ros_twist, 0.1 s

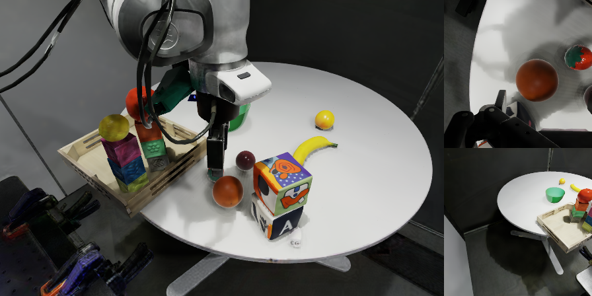R 475 -198 134, -2 1 -100, 83 55 -1, 88. Camera 190 -448 487, 58 50 -65, 63 -77 -3

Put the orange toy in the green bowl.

twist: {linear: {x: 0.002, y: -0.004, z: -0.040}, angular: {x: 0.00, y: 0.00, z: 0.00}}
gripper: {position: 0.088}
